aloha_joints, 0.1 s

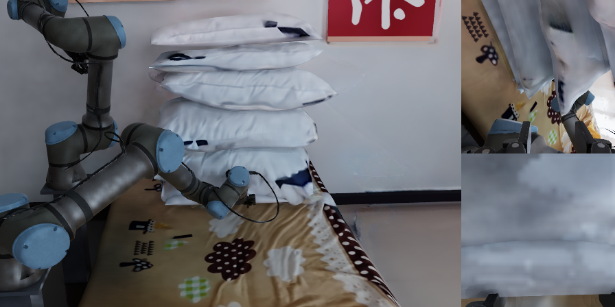R joints -46 -162 -63 -11 118 -34, 655 307 29, 4 70 -71, 100 -7 0, 88. L joints 34 -72 -99 -142 70 68, 99 571 528, 67 -32 -67, 61 -29 74, 46. Camera 487 -1535 950, 7 93 -35, 100 -8 0
[0.601, -1.262, -1.723, -2.483, 1.217, 1.193, 0.53, -0.807, -2.830, -1.091, -0.197, 2.064, -0.597, 1.00]

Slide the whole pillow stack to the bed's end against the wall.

[0.601, -1.262, -1.723, -2.483, 1.217, 1.193, 0.53, -0.799, -2.836, -1.075, -0.199, 2.063, -0.590, 1.00]
